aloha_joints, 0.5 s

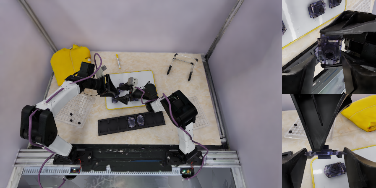R joints 33 118 52 75 -50 6, 331 71 147, 11 99 9, 99 -11 0, 64. L joints -15 95 70 -32 39 -32, 327 88 157, 24 -72 -65, -3 -68 73, 46. Camera -82 -48 931, 46 -2 -89, 0 -100 2
[-0.267, 1.661, 1.217, -0.552, 0.679, -0.554, 0.52, 0.581, 2.067, 0.905, 1.312, -0.872, 0.099, 0.74]

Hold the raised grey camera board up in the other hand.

[-0.199, 1.643, 1.284, -0.677, 0.713, -0.488, 0.53, 0.582, 2.063, 0.902, 1.316, -0.884, 0.102, 0.27]
